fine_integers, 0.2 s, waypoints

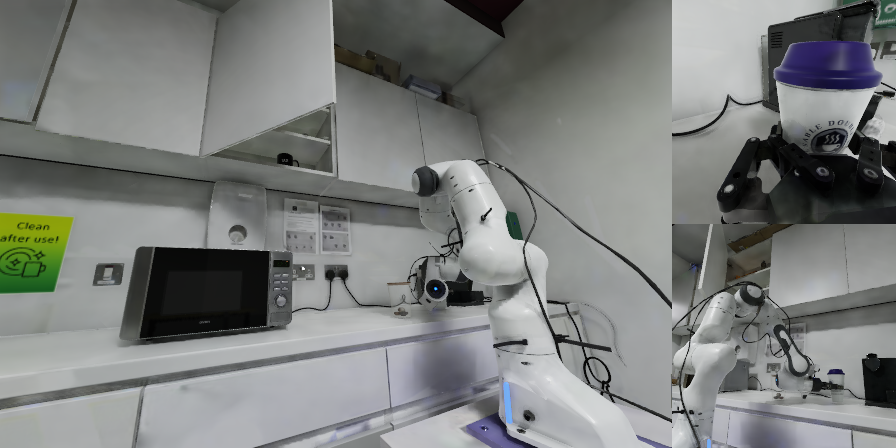R 566 -351 80, 69 -72 -9, -72 -69 3, 77. Camera -367 600 134, 89 -38 25, -39 -92 -3
56649,-35056,7970,18327,-7541,16600,7723

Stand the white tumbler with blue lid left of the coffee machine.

56022,-34689,7294,18689,-7681,16784,3671
